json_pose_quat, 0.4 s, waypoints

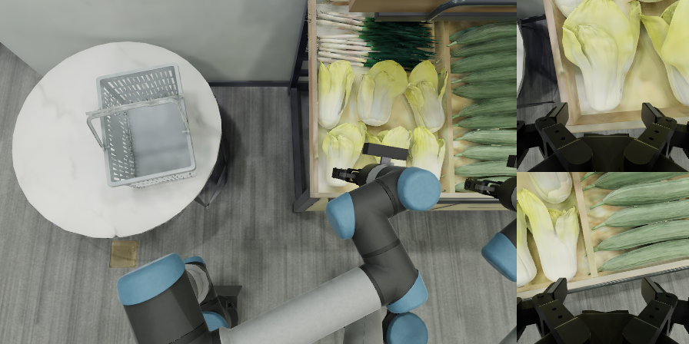R 379 -426 402, 33 -13 -94, -18 -98 7, 85. L 416 -113 355, 31 11 -94, -11 -98 -15, 85. Camera 220 139 1197, 23 0 -97, 1 -100 0
{"right": {"position": [0.379, -0.426, 0.402], "rotation": [0.051, 0.980, -0.083, 0.172], "gripper": 0.085}, "left": {"position": [0.416, -0.113, 0.355], "rotation": [0.068, -0.984, 0.064, -0.152], "gripper": 0.085}}

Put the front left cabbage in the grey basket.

{"right": {"position": [0.379, -0.426, 0.401], "rotation": [0.050, 0.980, -0.083, 0.171]}, "left": {"position": [0.447, -0.101, 0.261], "rotation": [0.082, -0.981, 0.087, -0.152]}}
